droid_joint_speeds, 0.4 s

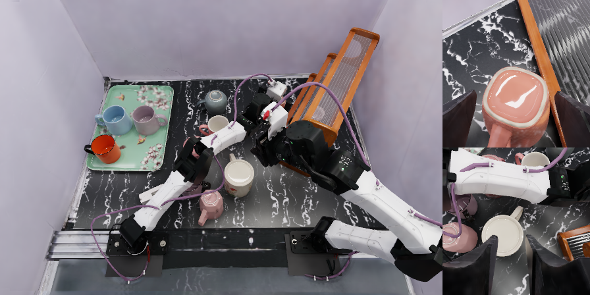R joints 50 56 66 -36 6 4, 210 -80 299, 67 60 -44, 67 -74 0, 34. L joints -44 163 141 11 -3 0, 541 -210 79, 75 -64 -19, -65 -76 0, 88. Camera -179 20 953, 50 1 -86, 0 -100 -1

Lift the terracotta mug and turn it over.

[0.00, 0.00, 0.01, -0.02, 0.02, 0.00, 0.63, 0.00, 0.00, -0.01, 0.00, 0.00, 0.00, 0.00]
